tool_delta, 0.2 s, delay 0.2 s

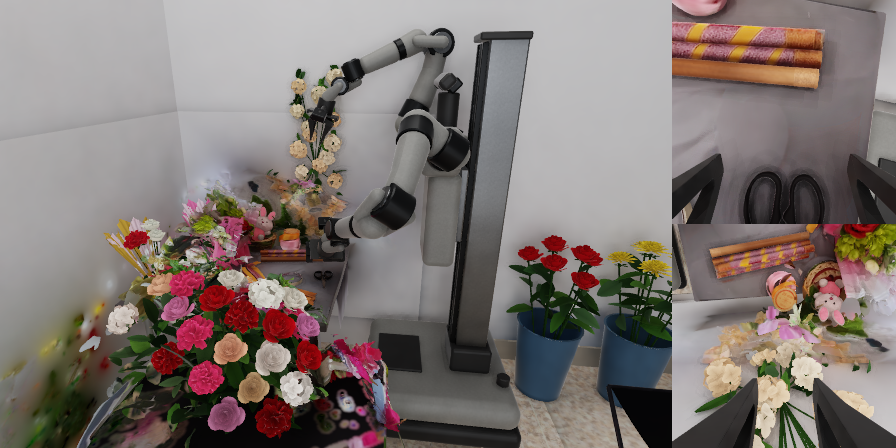R -66 204 1405, -29 96 4, -95 -29 13, 34. L -42 575 1247, -13 68 72, 99 4 14, 77. Camera 631, 0 34 94, 100 0 0

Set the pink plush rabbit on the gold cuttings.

R500500500500500500501 L527483505507503497501
